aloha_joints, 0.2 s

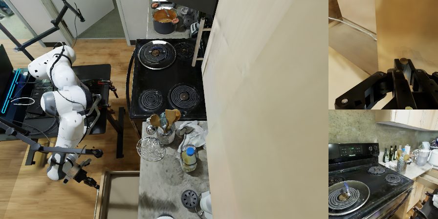R joints -54 71 -34 -106 138 110 -77, 131 -636 -136, 66 -52 -54, 60 -6 79, 13. Camera 572 -733 1117, 3 44 -90, 100 -9 -1
[-0.951, 1.235, -0.602, -1.847, 2.414, 1.916, -1.336, 0.14]

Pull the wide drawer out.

[-0.973, 1.233, -0.638, -1.907, 2.445, 1.902, -1.420, 0.00]
